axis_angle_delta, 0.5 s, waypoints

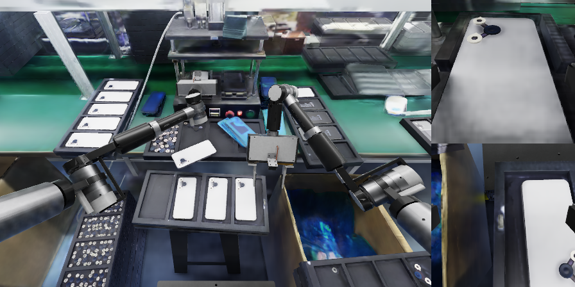R 488 -173 47, -60 3 -80, 9 100 -3, 82. L 940 71 141, 92 0 -39, 1 -100 1, 82. Base. Head 0 50. Camera 147 -2 653, 65 0 -76, 0 -100 0

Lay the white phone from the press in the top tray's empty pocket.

right position: 0.0 0.0 0.0
left position: 0.0 0.1 -0.4; rotation: 0.96 0.21 0.21 0.3
base: 0.0 0.0 0.0
head: 0.0 -0.1
